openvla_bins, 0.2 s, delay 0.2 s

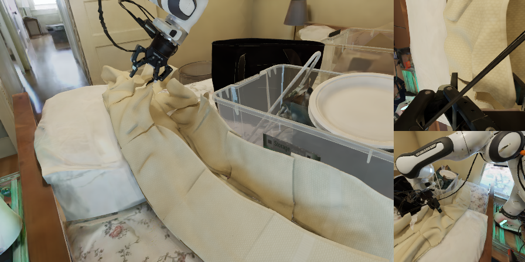R -192 -171 893, -60 78 17, 71 42 56, 62. Camera 546, -4 -86 -51

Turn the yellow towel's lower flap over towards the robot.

128 128 128 129 129 128 182
